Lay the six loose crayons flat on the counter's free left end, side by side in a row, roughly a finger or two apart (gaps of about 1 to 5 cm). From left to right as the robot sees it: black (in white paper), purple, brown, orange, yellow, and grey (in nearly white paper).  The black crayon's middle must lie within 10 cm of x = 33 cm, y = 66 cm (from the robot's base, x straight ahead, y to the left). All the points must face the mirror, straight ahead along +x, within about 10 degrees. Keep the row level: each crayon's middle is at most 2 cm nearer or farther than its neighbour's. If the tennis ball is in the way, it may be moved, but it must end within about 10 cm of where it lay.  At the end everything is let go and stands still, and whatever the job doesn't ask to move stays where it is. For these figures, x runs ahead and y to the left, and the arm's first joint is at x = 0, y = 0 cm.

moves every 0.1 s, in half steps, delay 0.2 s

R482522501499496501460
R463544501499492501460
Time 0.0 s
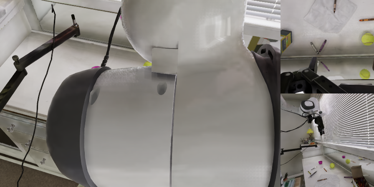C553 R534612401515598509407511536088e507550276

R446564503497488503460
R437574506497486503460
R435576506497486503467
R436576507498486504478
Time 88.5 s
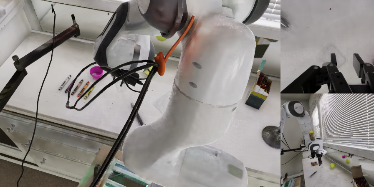C553 R477704418473596509411472536033e524557342

R617490485512496484500
R617490485512496484500
R617490485512496484500
R614490485512496484500
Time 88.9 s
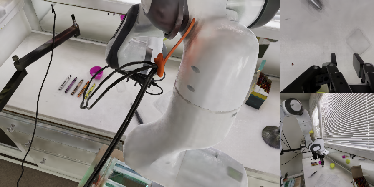C553 R492704419479597514410475535033e526556339

R614490485512496484500
R613490484512496484500
R613490484512496484500
R613490484511496482500
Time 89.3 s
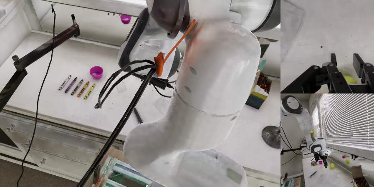C553 R507704420485597520409478534033e529555337

R613490484509496483500
R610490484511496485500
R607488486511496485500
R607490486511496485500
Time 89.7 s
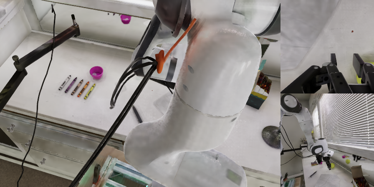C553 R523704421491596526408483534033e531555337

R607492486511496485500
R605494485511496485500
R604496486511496485500
R602500488509496486500
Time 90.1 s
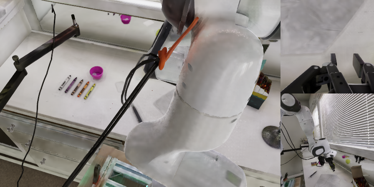C553 R538703422498595531407486534033e534555336

R601502489509496486500
R602504490509496486500
R604504495509496486500
R605504499509496486500
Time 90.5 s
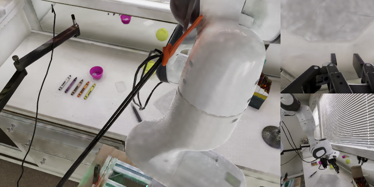C553 R553703422504593537406491534033e538556336

R605504502509496486500
R599504504510496488500
R589504505509496489500
R576504503507496490500
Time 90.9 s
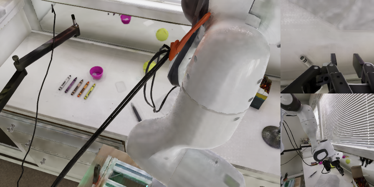C553 R567703422510591541406495534033e543558337

R554504502505496493500
R544502501503496494500
R538500500503494494500
R538498500503494494500
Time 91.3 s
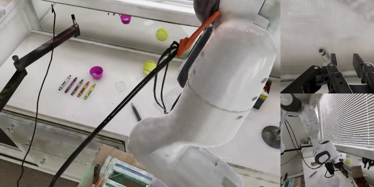C553 R577703423513589544406497534033e548560338

R537498499503496494500
R534500499503496494500
R531500499503496494500
R531500499503496494500
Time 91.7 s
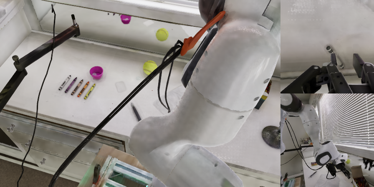C553 R581703423514588546406498534033e550561338

R533500497503496494500
R527500497500496494500
R521498497500496494500
R516498496
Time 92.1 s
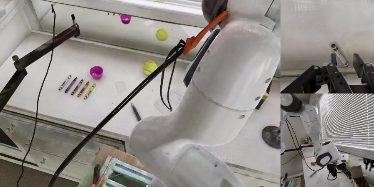C553 R584703424516587547406498534033e551562339

R513498496
R510498496
R510498496
R509498498
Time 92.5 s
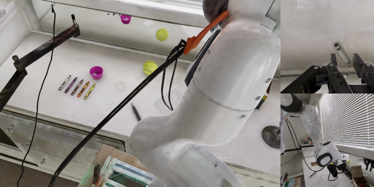C553 R585703424516587547406499534033e552562339

R507500496
R506500497
R503500497
hold
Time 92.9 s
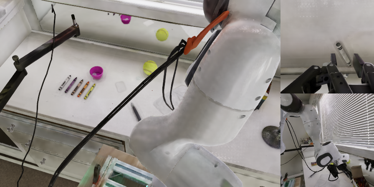C553 R586703423517587547405501532033e552562339

hold
hold
R496500501
hold
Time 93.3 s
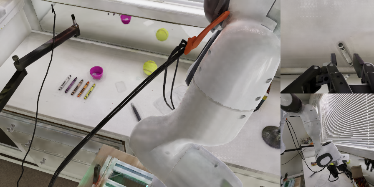C553 R587703423517587547405501532033e552562338

hold
hold
hold
hold
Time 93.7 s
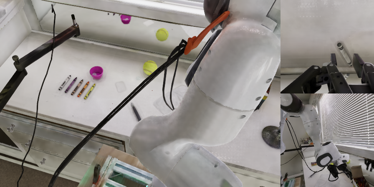C553 R586703423517587547405501532033e552563339

R502514511
R505530526
R507542534
R507550540
R508546536
R510538529
R510524520
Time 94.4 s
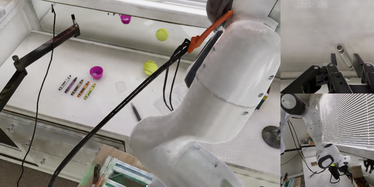C553 R586708426516587547405500533033e554566342

R508514515
R507506510
R505502509
R504500507
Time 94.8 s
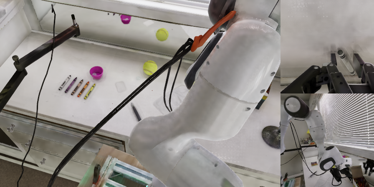C553 R587712428516587547405499533033e556570345

R504502507
R503502506499498499467
R501502504500498500467
R501502501500500500471
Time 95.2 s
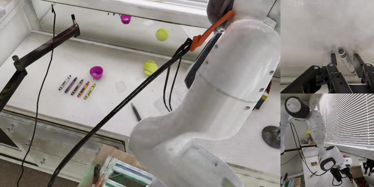C553 R587712429516587547405500532031e556570346

R501502499499500501481
R499488493499500501490
R496474490499500501493
R494454484499500501493
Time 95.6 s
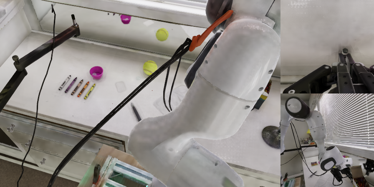C553 R588712430517586547405501532008e556570347

R491434478499500501493
R488442475
R486454472
R483472472
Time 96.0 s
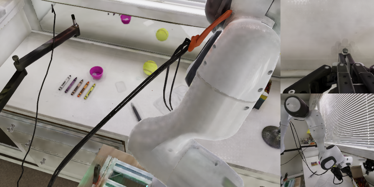C553 R589709430518586548405501532007e555569345

R483482472497500506493
R483488475497500506493
R485488478497500506493
R490488480
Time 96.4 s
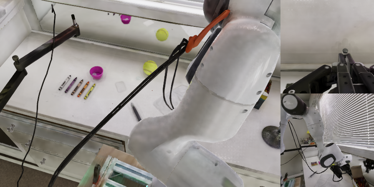C553 R588705430518586548405502532007e553566343

R493488487
R495492494
R496496498
hold
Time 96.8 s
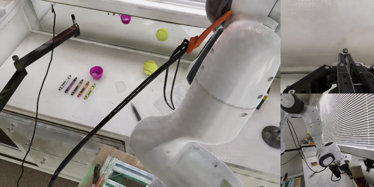C553 R587704427516587547405500532007e553564340

R500504503
R503504503
R504504504
R504504504
R504504504
R504504504
R504504504
R504504504
R486480499
R471456494496502501493
R455432490494502503493
R441412483493502501493
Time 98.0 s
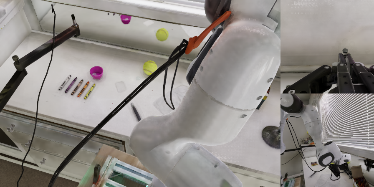C553 R586703427516587547405500532007e552562339

R433402474493502501493
R429400464492504500493
R425406460490504501493
R425412457490504501493
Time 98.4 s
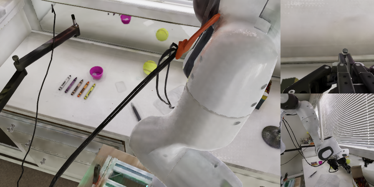C553 R580694428514588545405499531007e545557333

R421418458491504502493
R421424455492502500493
R421432455493500498493
R417438457493500498493
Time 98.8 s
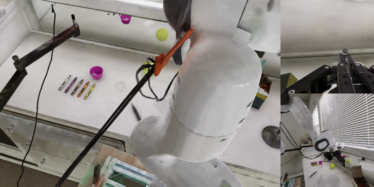C553 R569682425513591540406499534007e532550323

R410446458492504500493
R404450460493504501493
R400458462494504500493
R400464464496504501493
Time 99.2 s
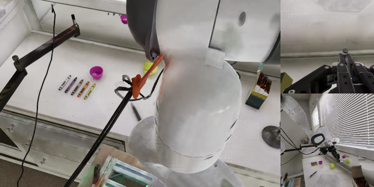C553 R557674422513592536406500533007e521546313

R398474463496506501493
R398482466494506503493
R400490467494506503493
R399494470494504503493
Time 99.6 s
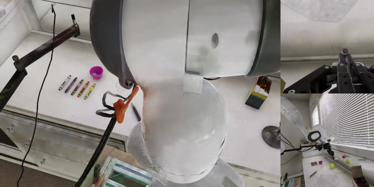C553 R543671418512594532406501534007e512546305

R399500470496504501493
R401504472496504501493
R401508472494504503493
R401510472494504503493
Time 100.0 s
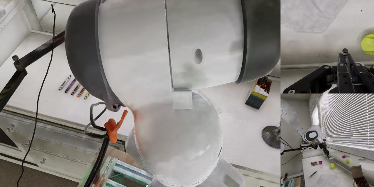C553 R528671416512595528406502535007e507546301

R401510474496504504493
R399510476496504504493
R399510479496504504493
R398510480494504503493
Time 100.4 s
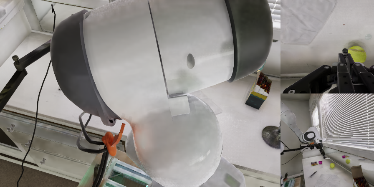C553 R514673412512596525406503535007e504547299

R396512484493504504493
R396514487494504505493
R397518488494504505493
R397524488493504507493
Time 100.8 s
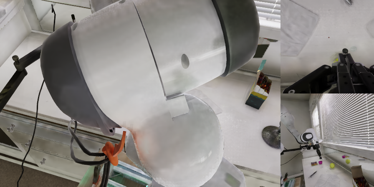C553 R500676409512597522407503537007e501548299

R399528490491502505493
R400532491491502505493
R401536493493502507493
R400538494493504507493
